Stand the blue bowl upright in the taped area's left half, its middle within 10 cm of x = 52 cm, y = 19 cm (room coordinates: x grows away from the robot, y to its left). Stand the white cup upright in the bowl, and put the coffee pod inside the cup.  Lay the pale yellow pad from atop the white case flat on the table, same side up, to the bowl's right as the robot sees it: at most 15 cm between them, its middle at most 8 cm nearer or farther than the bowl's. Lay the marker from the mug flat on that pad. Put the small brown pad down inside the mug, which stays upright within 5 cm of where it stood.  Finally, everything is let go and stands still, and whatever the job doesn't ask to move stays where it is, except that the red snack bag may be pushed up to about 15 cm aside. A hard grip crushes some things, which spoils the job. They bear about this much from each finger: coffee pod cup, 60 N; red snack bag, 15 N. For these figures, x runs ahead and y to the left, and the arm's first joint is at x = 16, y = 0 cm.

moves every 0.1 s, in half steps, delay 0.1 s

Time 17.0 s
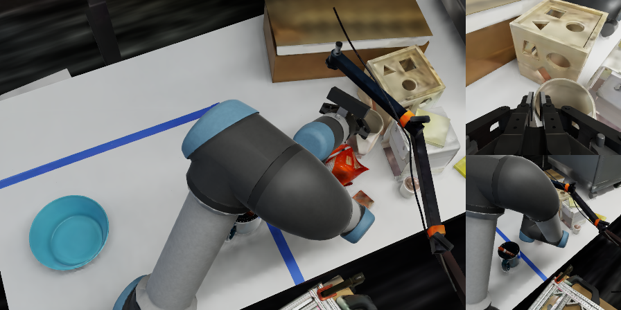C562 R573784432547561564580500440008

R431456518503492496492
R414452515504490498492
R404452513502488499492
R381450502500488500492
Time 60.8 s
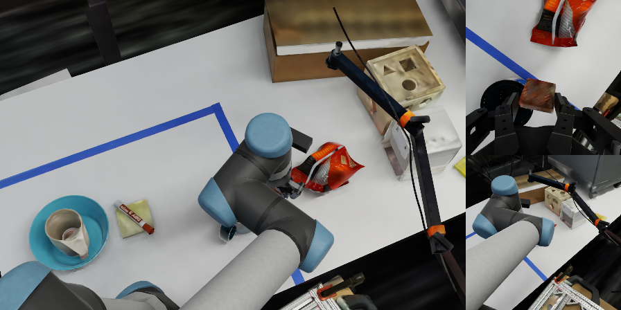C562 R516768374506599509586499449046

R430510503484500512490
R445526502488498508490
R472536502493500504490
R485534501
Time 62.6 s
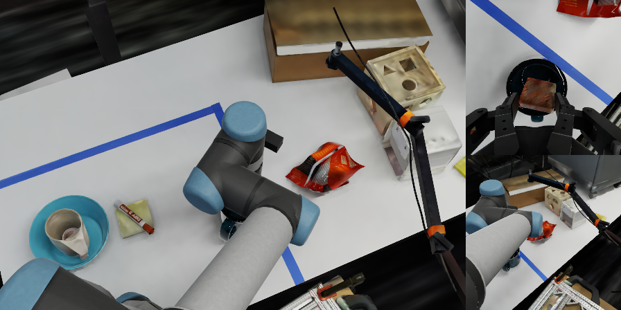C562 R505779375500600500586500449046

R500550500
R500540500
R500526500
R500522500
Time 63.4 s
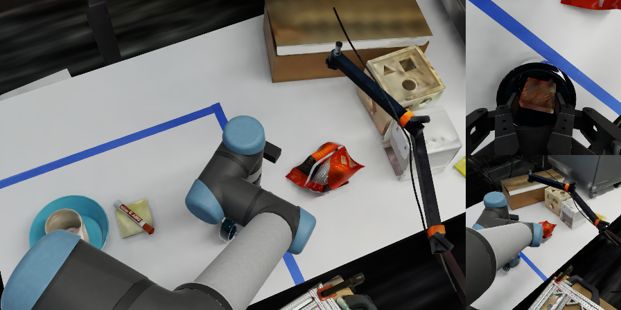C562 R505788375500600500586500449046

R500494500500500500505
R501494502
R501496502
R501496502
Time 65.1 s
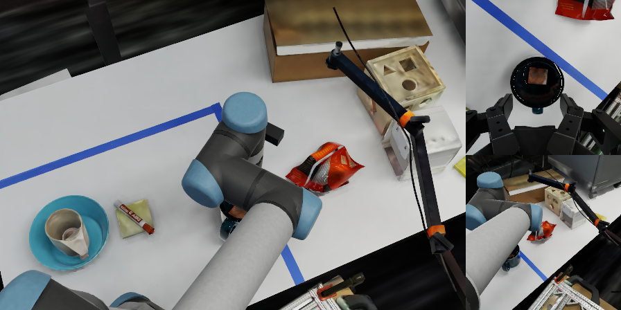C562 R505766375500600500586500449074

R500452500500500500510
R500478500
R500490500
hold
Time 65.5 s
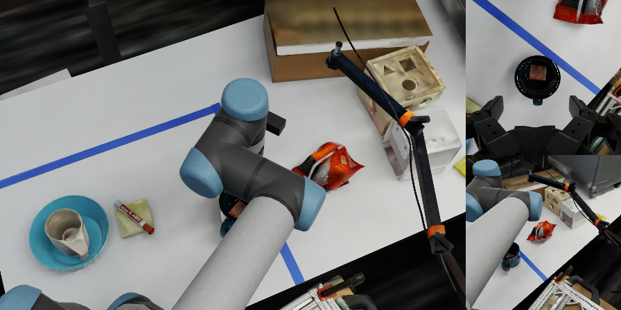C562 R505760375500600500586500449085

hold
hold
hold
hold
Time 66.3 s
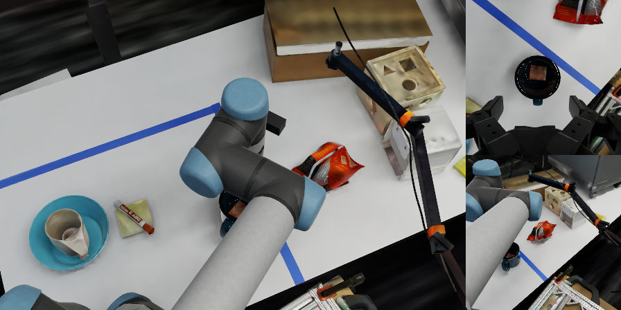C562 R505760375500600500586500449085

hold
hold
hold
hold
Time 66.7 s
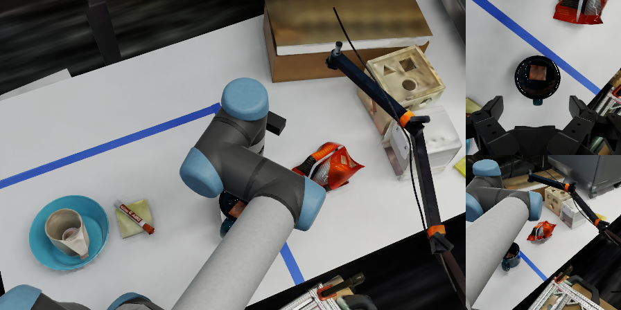C562 R505760375500600500586500449085

done
